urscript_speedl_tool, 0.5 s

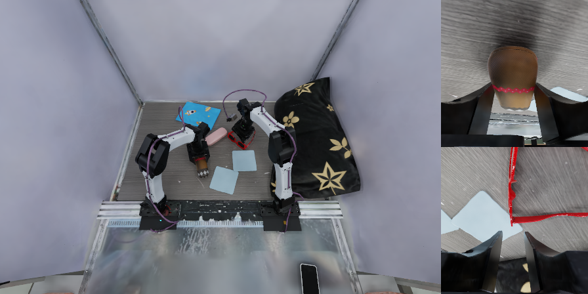R 132 867 555, -19 98 5, 62 8 78, 37. L -126 924 444, 1 100 1, 97 -1 23, 63. Camera 954, -1 87 50, 100 1 0

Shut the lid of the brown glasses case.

speedl(in_tool([0.000, 0.000, 0.000, 0.00, 0.00, 0.00]), a=5) # right
rq_move(148) # right
speedl(in_tool([0.002, 0.003, -0.001, 0.00, 0.00, 0.00]), a=5) # left
rq_move(114) # left
